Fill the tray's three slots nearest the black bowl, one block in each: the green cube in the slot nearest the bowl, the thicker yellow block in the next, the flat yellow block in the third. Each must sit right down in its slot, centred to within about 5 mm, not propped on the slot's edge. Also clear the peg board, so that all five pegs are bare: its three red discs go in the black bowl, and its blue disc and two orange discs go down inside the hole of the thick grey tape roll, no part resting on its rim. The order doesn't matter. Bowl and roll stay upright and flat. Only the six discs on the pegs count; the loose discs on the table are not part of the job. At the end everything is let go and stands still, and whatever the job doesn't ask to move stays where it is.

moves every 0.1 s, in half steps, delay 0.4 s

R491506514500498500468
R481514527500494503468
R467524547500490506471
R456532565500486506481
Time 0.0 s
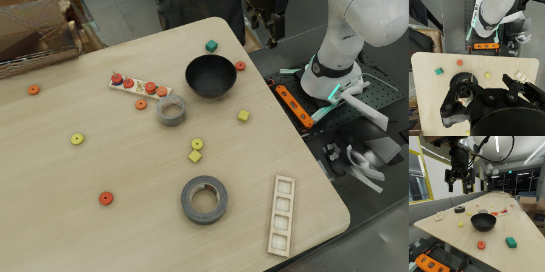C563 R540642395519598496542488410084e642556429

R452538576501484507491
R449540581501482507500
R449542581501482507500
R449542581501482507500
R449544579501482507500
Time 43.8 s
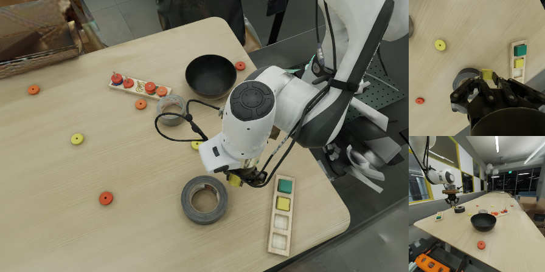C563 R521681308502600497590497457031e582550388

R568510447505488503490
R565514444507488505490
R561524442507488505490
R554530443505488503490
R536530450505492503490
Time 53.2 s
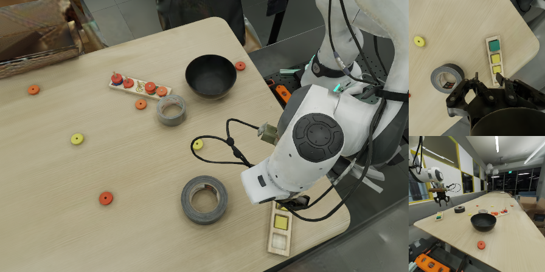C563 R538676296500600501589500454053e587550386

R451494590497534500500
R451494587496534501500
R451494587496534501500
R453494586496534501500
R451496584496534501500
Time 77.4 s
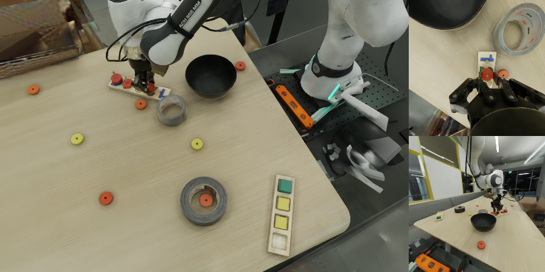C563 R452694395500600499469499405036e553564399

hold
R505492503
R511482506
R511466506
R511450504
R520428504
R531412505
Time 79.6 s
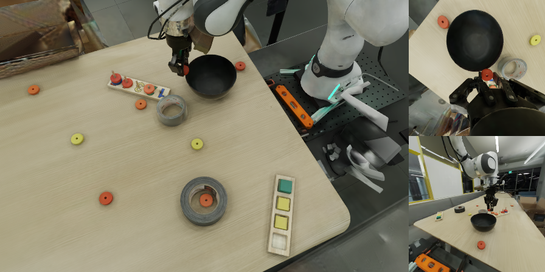C563 R484677399501600500470500405036e583547409

R557550511
R539540511
R522536510
R509534511
R502534511
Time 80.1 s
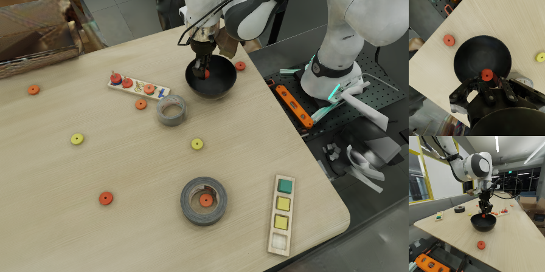C563 R498683400501600499470500404036e591545413

R498534510
R495530510
R494520508
R494518505
R493516504
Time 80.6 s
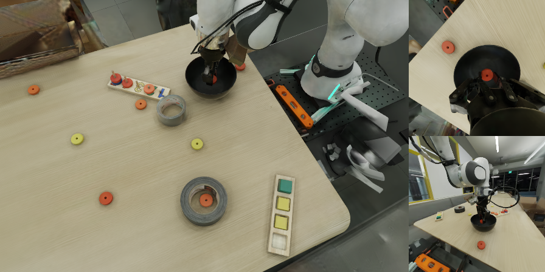C563 R505691400500600499470499404036e590546412

R493518504
R494520502
R494516502
R494510500
R494504500
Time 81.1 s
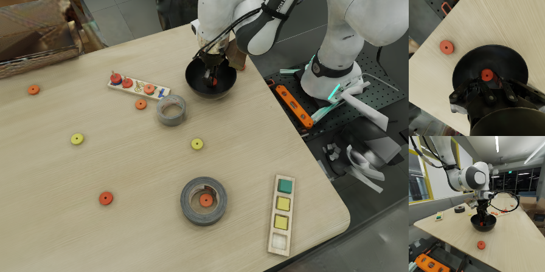C563 R505695401500600500470500405036e586546411

R493500498
R493498498
R493498498
R493498498
R493498498
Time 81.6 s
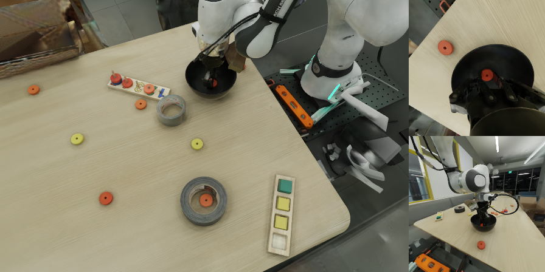C563 R505698402500600501469501405036e583547410

R494498500
R494498500
R496500501
hold
hold
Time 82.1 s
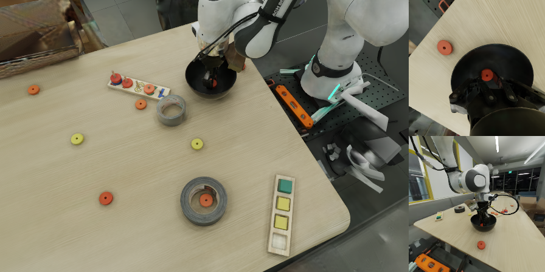C563 R505698401500600500469500405036e583547410

hold
hold
hold
hold
hold
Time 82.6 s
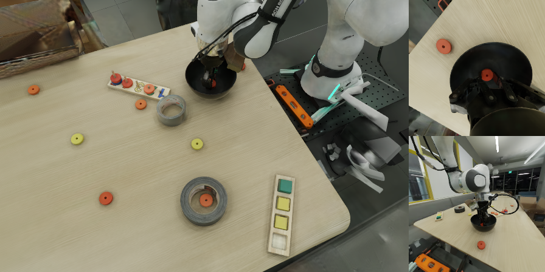C563 R504697401499600500469499405036e583547410

hold
hold
hold
R502498499500500497514
R502498499500500497512
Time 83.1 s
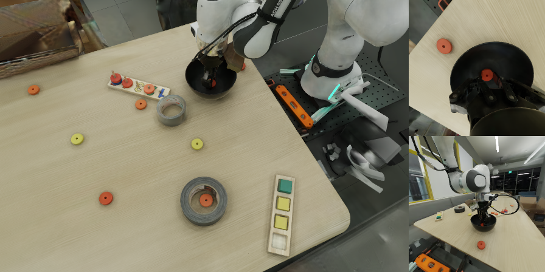C563 R504698401499600500469500405036e583547409

R502498499500500497512
R500500500500500500506
hold
hold
hold
hold
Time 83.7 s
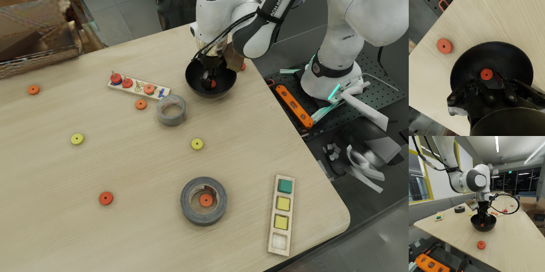C563 R504697401500600500469500405048e583547410

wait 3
R502480499
R502460499
R496432498500500500511
R492408499500500500511
R473396500501500502508
R462396499
R445412497
R432428498
R421450497
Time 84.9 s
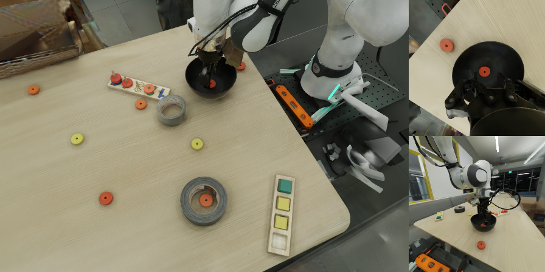C563 R503691401501600499470499405059e587546411

R411466495
R404482493
R397496488
R393506487
R392510485
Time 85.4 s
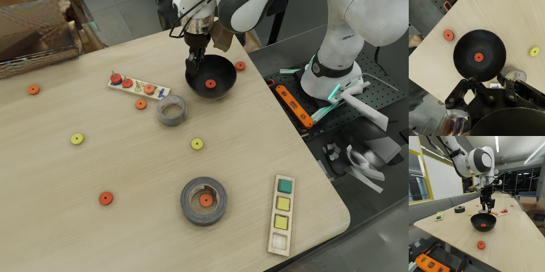C563 R492676400499600498471498404059e591545413

R392516485
R392520485
R393528487
R396536487
R407552491
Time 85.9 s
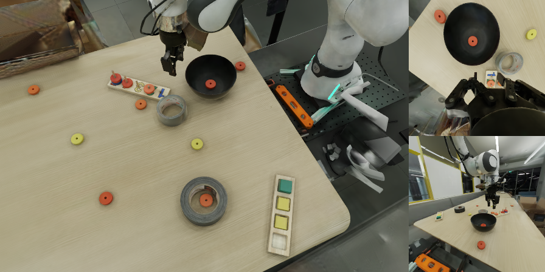C563 R477674398499600499469498405059e581548409

R417562493
R439552497
R456554498
R470550499
R477546498
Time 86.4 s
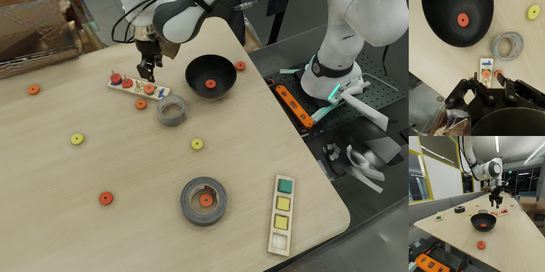C563 R459679396499600499469499405059e565555402

R479540500
R480528499
R482522500
R483518499
R486518499
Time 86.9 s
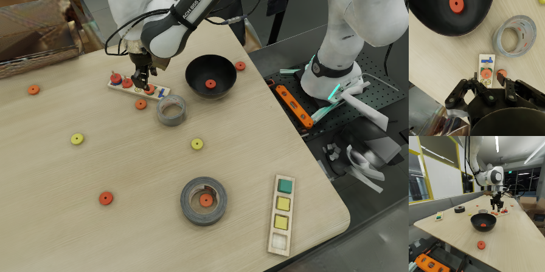C563 R454689395502600500469500405059e556561399

R486520499
R486520499
R486522499
R486516499
R486510499
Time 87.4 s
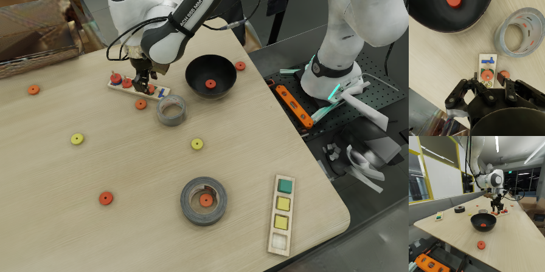C563 R454693395502600500469500405059e553563399

R486504499
R486500499
R489500499
R493500501
hold
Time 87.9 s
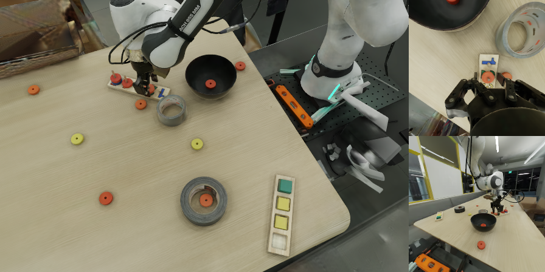C563 R454697395502600500469500405059e552564398

hold
hold
hold
hold
R502500499500498500460
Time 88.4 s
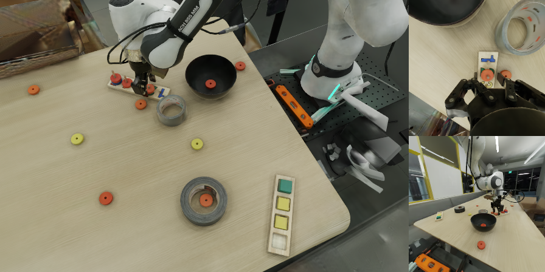C563 R452696395500600500469500405059e551565398

R502500499500498500460
R502500499500500500460
R501500502500500500460
R501500502500500500464
R501500502500500500465
R501500502500500500465
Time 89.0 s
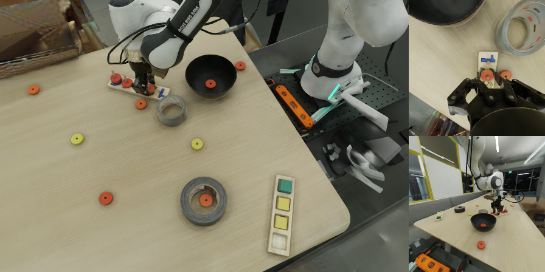C563 R452697395500600500470500405041e551565398

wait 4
R508490501
R514482501
R514472501
R514462501
R514448501
R518436503
R526422493
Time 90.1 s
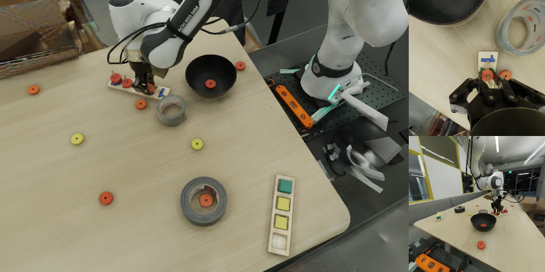C563 R452696395500600500470500405036e551565398

R532410485
R544416465
R552426447
R562444431505502496490
R568460425505504496490
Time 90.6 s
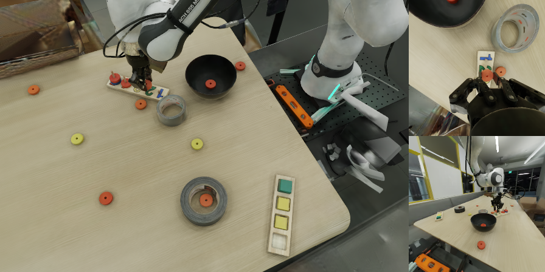C563 R451689394499600498470498405036e554562399

R569472424506504495490
R569476427507504496490
R567480428507504496490
R566482427506506498490
R565486428506506498490
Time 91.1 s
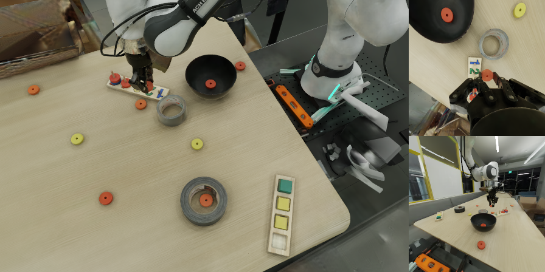C563 R456678382499600497472497404036e562557399

R563488429506506498490
R563488429506506498490
R562490431504504499490
R562490431506504500490
R559490430506504500490
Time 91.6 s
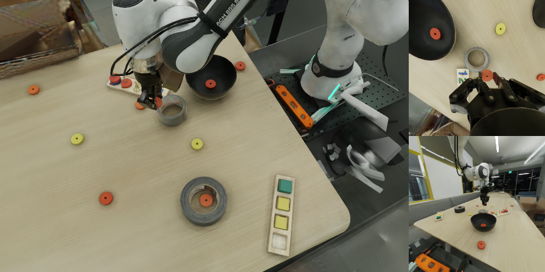C563 R464677366500600498472498404036e566555396

R559490430506506500490
R556490430506506500490
R554490432506506500490
R554490432506504500490
R553490430507504502490
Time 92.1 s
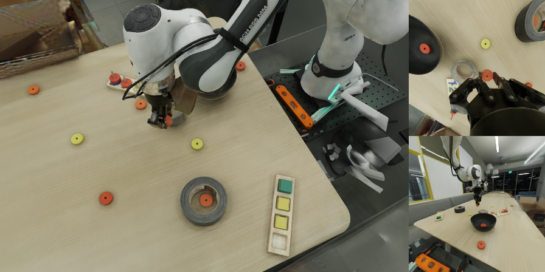C563 R472677350501600497472498404036e569554393

R552490431507506502490
R550490430507506502490
R546490428507506502490
R543492428507504502490
R539494426507504502490
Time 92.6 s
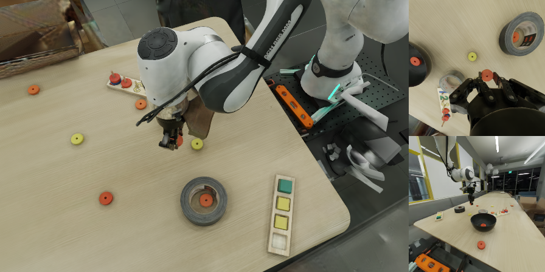C563 R481677334501600497472498404036e571554390

R538500425507506502490
R535506425507506502490
R535512425508506501490
R532516427508506501490
R521514448508504501490
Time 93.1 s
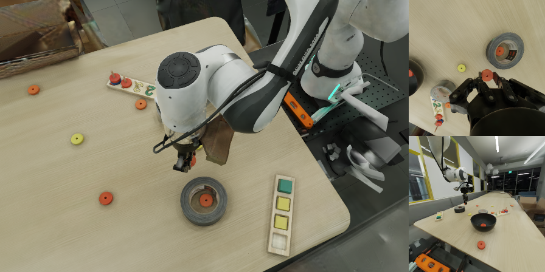C563 R490676319501600497472497404036e573554386

R516518457508504501490
R511520467507506502490
R509522471507506502490
R508520472507506502490
R504516478507504502490
